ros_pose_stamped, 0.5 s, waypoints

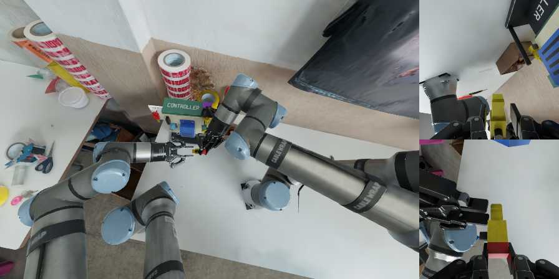R 221 -29 243, -47 49 -74, 7 -81 -58, 27. L 240 27 211, 4 -90 -44, 94 -12 32, 36. Camera 69 6 762, 37 -13 -92, -15 -99 7
right_pose: {position: {x: 0.2212, y: -0.0289, z: 0.2434}, orientation: {x: -0.926, y: -0.108, z: 0.219, w: 0.288}}
right_gripper: {position: 0.0268}
left_pose: {position: {x: 0.2402, y: 0.0265, z: 0.2109}, orientation: {x: 0.688, y: 0.498, z: -0.291, w: 0.441}}
left_gripper: {position: 0.0358}

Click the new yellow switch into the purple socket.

right_gripper: {position: 0.0002}
left_pose: {position: {x: 0.2395, y: 0.0347, z: 0.2160}, orientation: {x: 0.688, y: 0.498, z: -0.290, w: 0.441}}
left_gripper: {position: 0.0363}
